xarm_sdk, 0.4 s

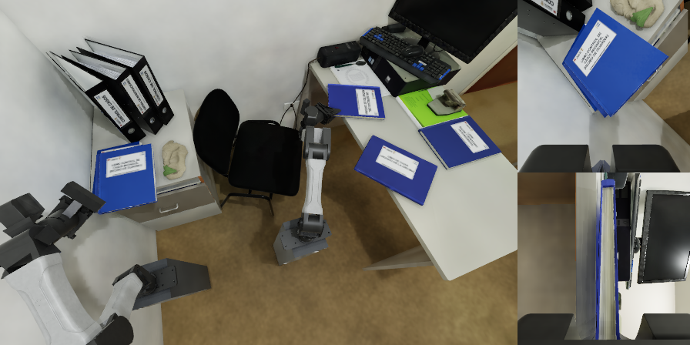R 514 -686 12, 37 -93 -2, 1 -1 100, 16. L 215 393 253, 63 5 -77, -63 -55 -55, 0. Camera -92 -87 906, 41 -12 -91, -29 -96 0
right.set_servo_cartesian([514.3, -686.0, 12.1, 90.9, 0.5, 21.6])
right.set_gripper_position(182)
left.set_servo_cartesian([215.0, 393.1, 252.6, -144.6, -18.5, -61.1])
left.set_gripper_position(0)

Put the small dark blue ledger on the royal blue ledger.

right.set_servo_cartesian([513.4, -688.8, 10.0, 91.1, 0.8, 21.6])
right.set_gripper_position(0)
left.set_servo_cartesian([214.9, 393.0, 252.5, -144.6, -18.5, -61.1])
